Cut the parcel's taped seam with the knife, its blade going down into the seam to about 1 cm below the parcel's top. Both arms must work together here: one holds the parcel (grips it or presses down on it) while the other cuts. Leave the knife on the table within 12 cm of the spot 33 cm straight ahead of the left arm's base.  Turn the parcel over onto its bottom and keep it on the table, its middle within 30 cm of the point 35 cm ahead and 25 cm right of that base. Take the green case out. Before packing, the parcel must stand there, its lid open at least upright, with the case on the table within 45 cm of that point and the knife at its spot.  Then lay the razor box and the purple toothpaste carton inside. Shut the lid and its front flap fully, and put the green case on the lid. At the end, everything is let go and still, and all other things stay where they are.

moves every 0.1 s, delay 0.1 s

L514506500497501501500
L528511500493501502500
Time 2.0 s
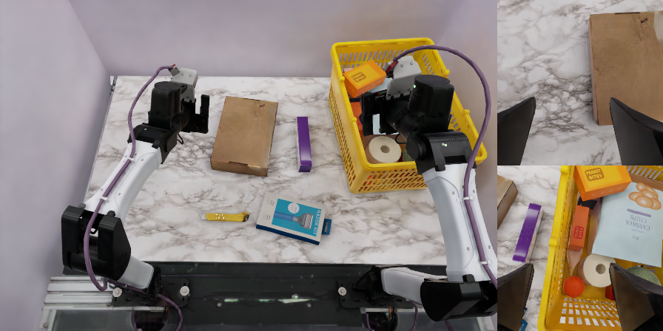C561 R579665377490549587597487519081 L463693396521551584597500476081

L537516500491501502500
L541515502490500503480
L537510502491498502480
L533505503493497502485
L535506503493496502478
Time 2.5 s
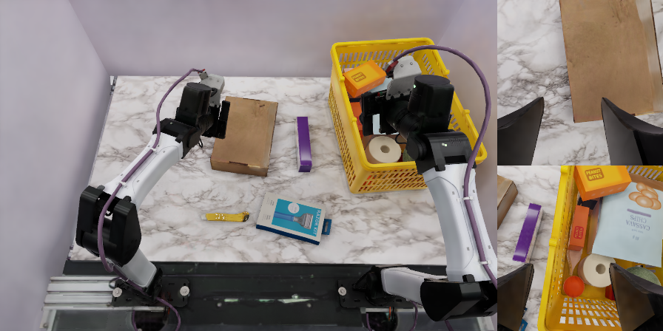C561 R579665377490549587597487519081 L478701395523562575595501470061

L535509502492496503478
L534510502492496503484
L535512501492496503477
L534512499492496503479
L533510500493496503485
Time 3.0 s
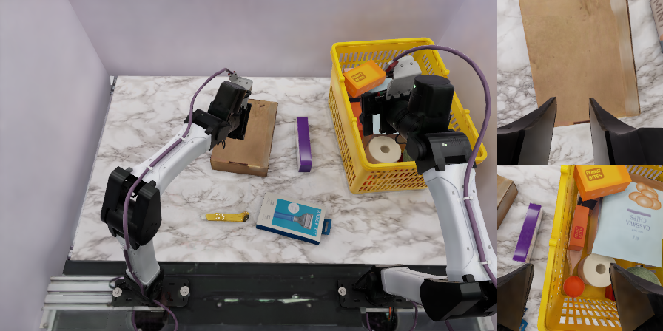C561 R579665377490549587597487519081 L494707394522570567595501468027

L534511499493496503480
L534512499493496503481
L533512499494496503488
L534514497494496503500
L532515496494497503500
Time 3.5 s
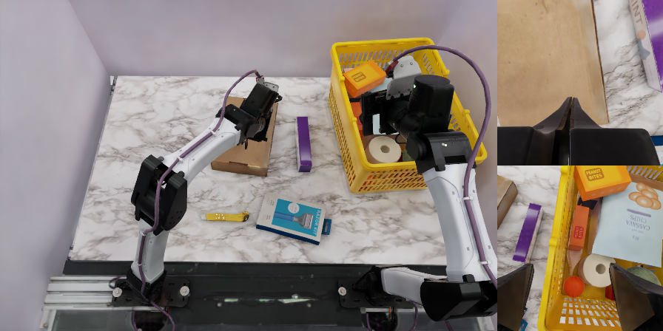C561 R579665377490549587597487519081 L510714393521577560594501466000

L530514496495497503500
L519509498496496502500
L514507498497496502500
L511504499498496501500
L513502500500496501500
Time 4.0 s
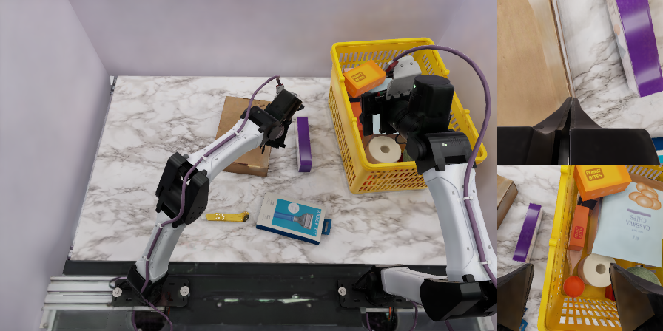C561 R579665377490549587597487519081 L522721391520582554594501465000

L511503500500496501500
L511503499500497501500
L509502500500497501500
L506500502500497501500
L505499502501497501500
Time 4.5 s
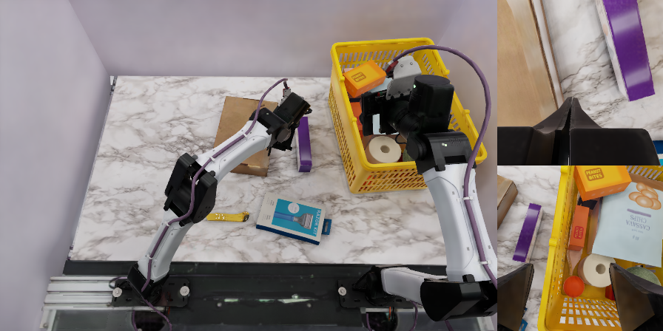C561 R579665377490549587597487519081 L526724390519583553594500465000

L506499501501497501500
L505500501501497501500
L504498502501497501500
L501497502501497501500
L499496503501497501500
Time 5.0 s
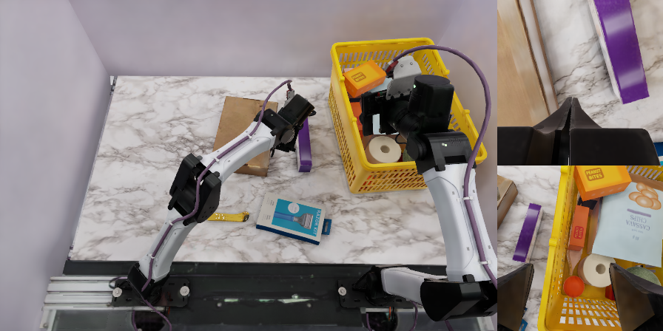C561 R579665377490549587597487519081 L529725389519583552594500465000

L498495503501497501500
L499494504502497501500
L499496503502497501500
L498498502
hold
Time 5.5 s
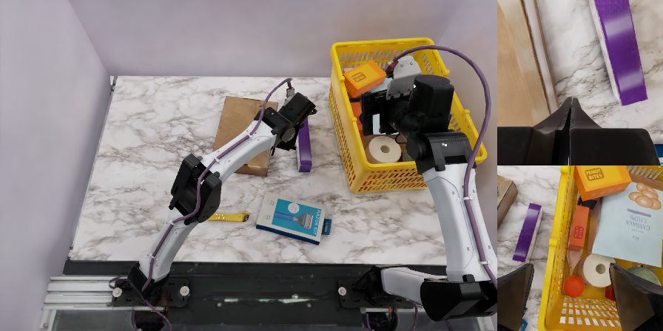C561 R579665377490549587597487519081 L529724390518583553594501467000

hold
hold
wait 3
L501509500
L501519500
L501529500
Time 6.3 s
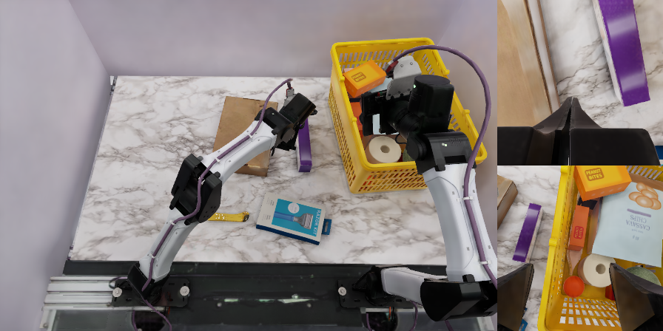C561 R579665377490549587597487519081 L528724390517583554595502468000

L500536499
L499533501
L500528503
L496519504502500497500
L492512505
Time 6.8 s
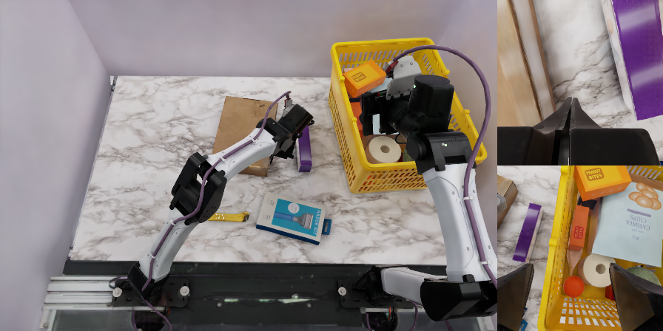C561 R579665377490549587597487519081 L527736389515584552595503468000

L485505500501502498500
L481496496502504497500
L474489491502506497500
L472478490504508495500
L472472492505509494500
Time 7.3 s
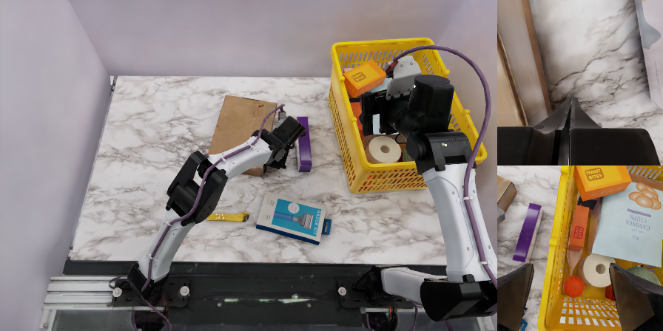C561 R579665377490549587597487519081 L521745385514586549594505466000

L472475493505510494500
R487504493497503502500 L476479494505510494500
R474508487493505503500 L478483494504510495500
R462512481490507505500 L479486494503510496500
R473509484492508504500 L485488496503508497500
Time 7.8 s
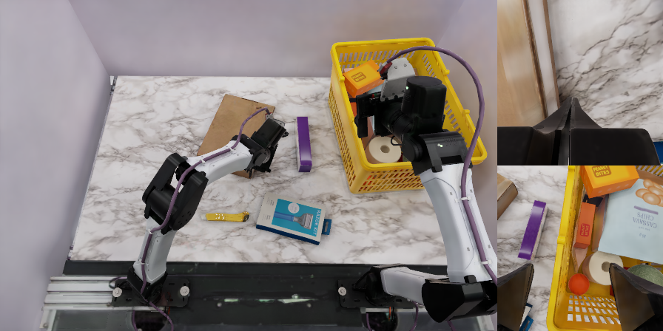C561 R574667375489552585597488520081 L512741381520584549591502459000

R478507485492512505500 L482489496502507497500
R479504485493514505500 L480490495502507498500
R469504482492514506500 L475491492502508498500
R464507479492514506500 L471490492502508498500
R468509479491516506500 L471490492502508498500
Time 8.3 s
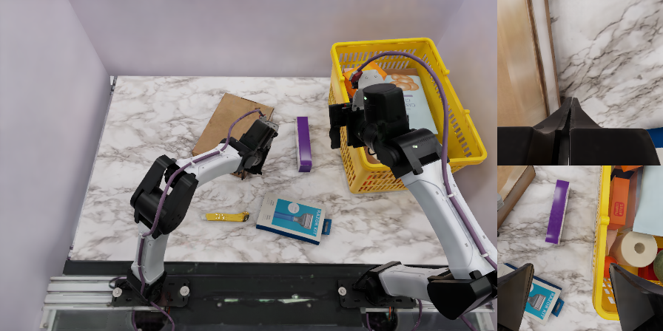C561 R559672368490562578599496516081 L506740379524584548588501453000

R474509480492516505500 L474490493502508498500
R475510480492517505500 L474491493502509498500
R475512480492517505500 L473493492502510498500
R477512481492516505500 L474494492502509498500
R476514481492517505500 L474493494502509498500
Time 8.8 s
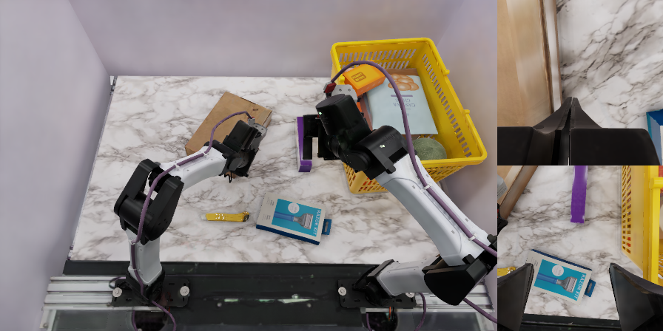C561 R545679361495571570600503504081 L496739376527584546585501448000

R476515480492517505500 L475492495502509498500
R476513481493516505500 L477491496503509497500
R475515480493516505495 L476491495503509497500
R475516480493517505495 L477491495503509497500
R475516480493516505500 L479491496503509497500
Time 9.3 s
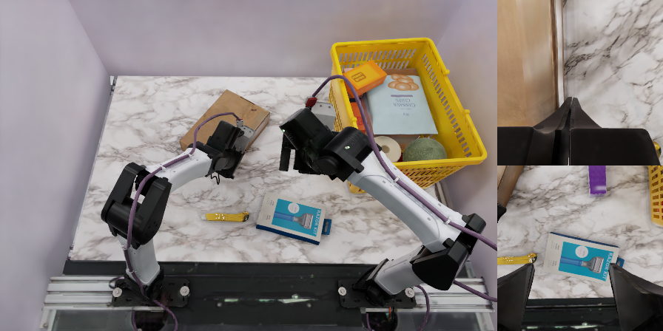C561 R533687353499580560599508490078 L487739375530585544582500443000

R474517479493516504500 L485492496503508497500
R473518479492516504500 L490493496503507497500
R472518478492517505500 L495494496503506498500
R481512484494513504500 L497493497503505498500
R480513482493513504500 L499484496503504497500
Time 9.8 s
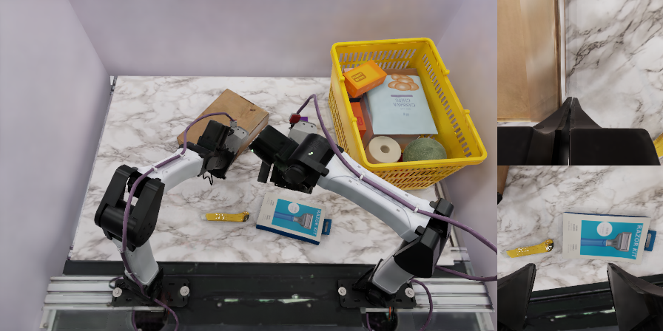C561 R521696346503586551596511475076 L483739375532585542580501440000

R477514480492513505500 L501475494503503497500
R470519476490514505500 L503467493503503497500
R477516479492510503500 L503469493503503497500
R477517480491511503500 L502463498503502497500
R476515480491512504500 L501459501503502497500
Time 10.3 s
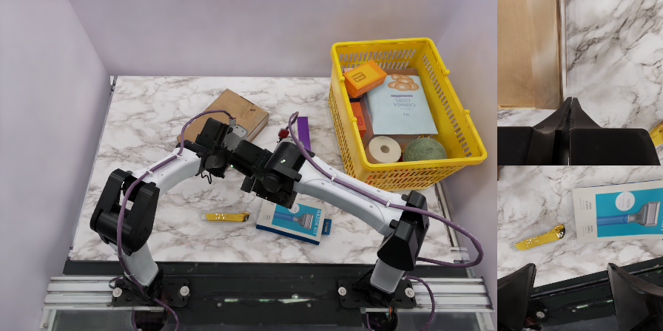C561 R512704340505591542592513462076 L482735374532585543579501439000

R470519477490514505500 L499454502502502497500
R476515480491510503500 L499461501502502497500
R476517479490511503495 L495468506502501497500
R473516481490512504495 L489476512501499498500
R468519480489514505500 L485478519501497498500
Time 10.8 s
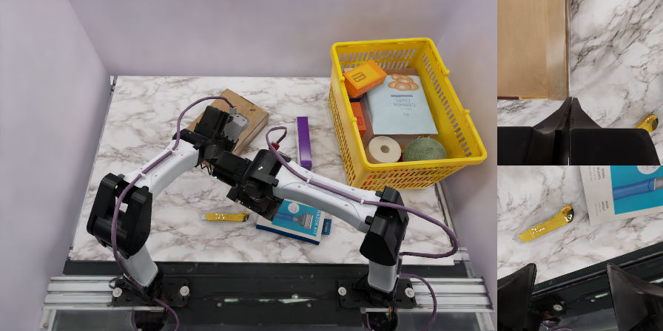C561 R502711335504595532585513450073 L483724377532584544580501440000

R465525479487514505500 L482481528501496498500
R464528480486515505500 L481491531499495499500
R467524484487514505500 L481499529497496499500
R466522491487514506500 L480500530497495499500
R466522496486514506500 L479497532498495499500
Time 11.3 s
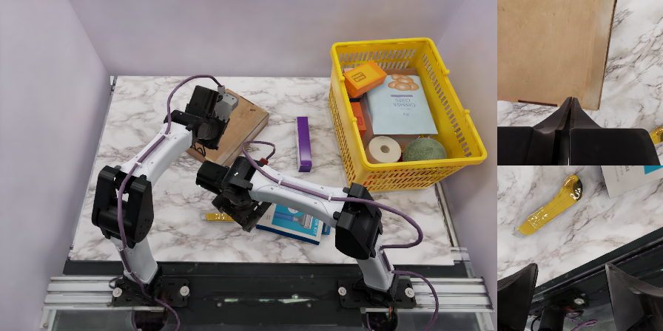C561 R490723330503599517576508436072 L477718389528582549585502448000

R470518499487513506500 L483495529499496499500
R477516505488511504500 L483495529499496498500
R485512507490510503500 L484497525499496499500
R489507510492508503500 L484497524499496499500
R493506507493507502500 L486498520499496499500
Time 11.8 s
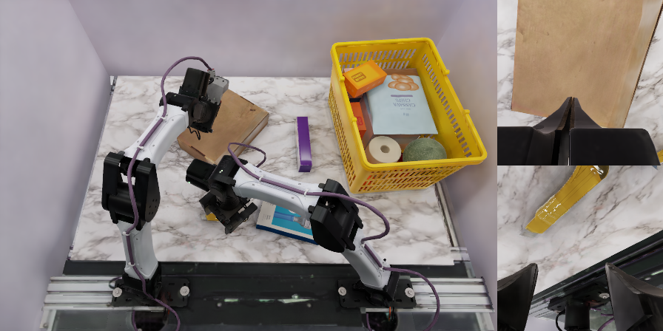C561 R480731331498600504567504426072 L472717403524582551589502455000

R494506507493505501500 L490498511
R494505507494505501500 L494499503
R495505508494505501500 L496500499
R499504505495504500500 L496499499
R500504502496503499500 L496499500
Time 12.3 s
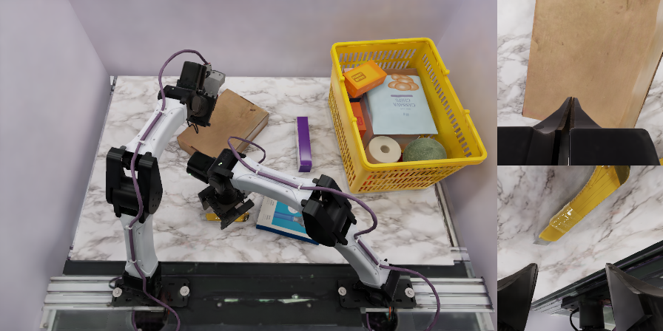C561 R478734336495600499563502423072 L470717406523583551590502457000

R500505500497502499500 L497498500
R500507498 L497498500
R501509498 L498498500
R502508498
R504508497498501498500 L502498499
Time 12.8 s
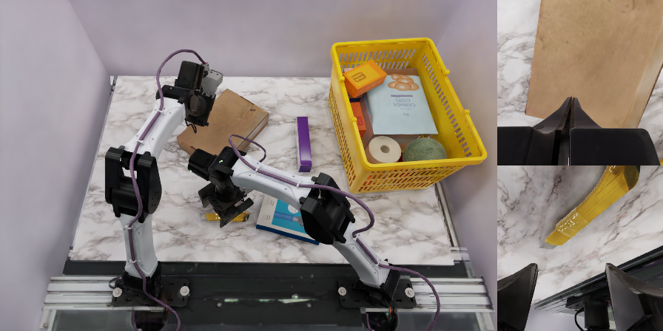C561 R477735337493600498562503422072 L468717407522583551591502458000

R506507496497501497500 L503499499
R506507495497501496500 L502498499
R507506495497501496500 L501499499
R506506495497501496500
R506505496497501497500
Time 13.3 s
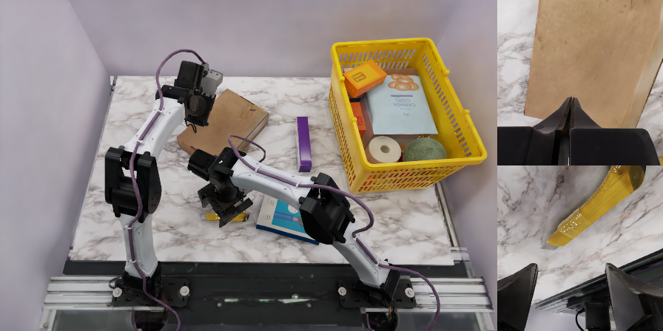C561 R476736337492600498562503422072 L468717407523583551591501458000

R506504496497501497500
R505502497498501498500
R504501497
R502500498
R502500499
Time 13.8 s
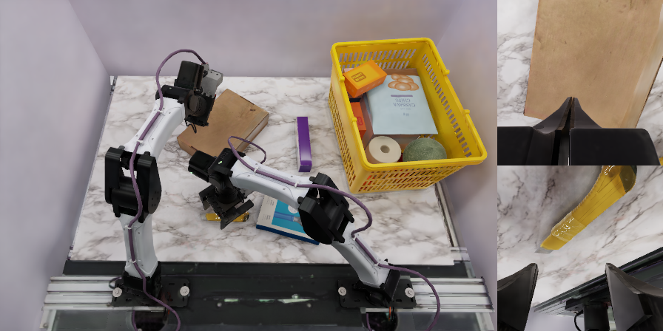C561 R477737336495600496562500421072 L468717407523583551591501458000

hold
hold
hold
hold
hold
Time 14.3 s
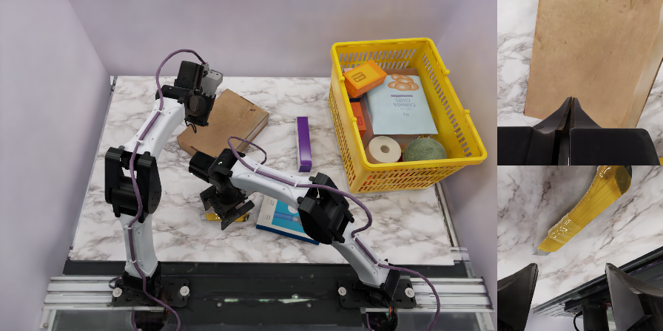C561 R478737336495600495561499421072 L468717407523583551591501458000

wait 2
L501498501
L501497501
L501497501
R504503505 L500497501
R508507509 L501497501
R510511512 L501497501
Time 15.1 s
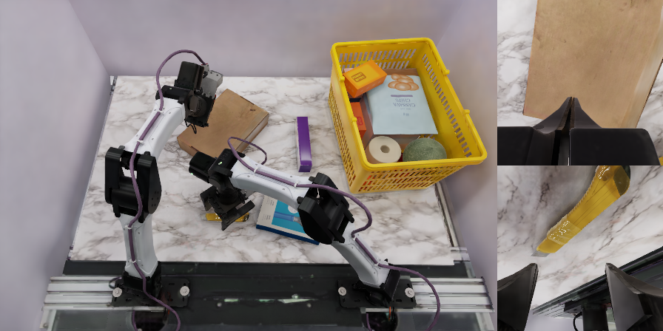C561 R479738336497600495561498421072 L468717406523583551591500458000

R507509515502499502500 L500497501
R501509512503498504500 L500497501
R496510507503497504500 L500497501
R494509504503494504492 L501498501
R492506504503490504492 L500498501
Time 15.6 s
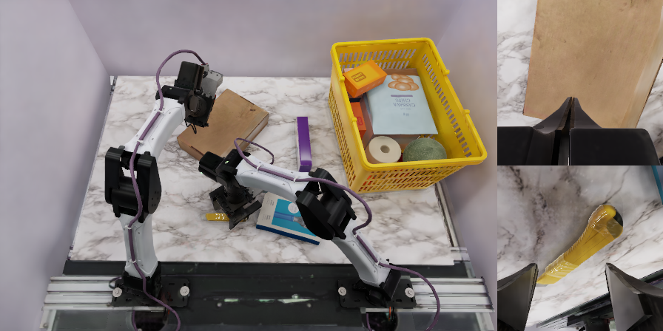C561 R484745339499600493559495419071 L468717406523583551591500458000

R492504504503484504478 L500498501
R494504503502480503483 L500498501
R494504503501476502483
R493503504501473502494
R494500504501471502493
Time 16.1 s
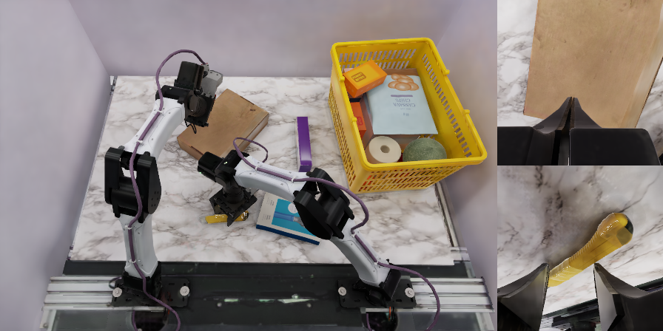C561 R482747339497600494571498430045 L468717406523583551591500458000

R497500502501470501500
R498500501500469500494
R499500500500468500500
R500501501500473500500
R502501499500478499500
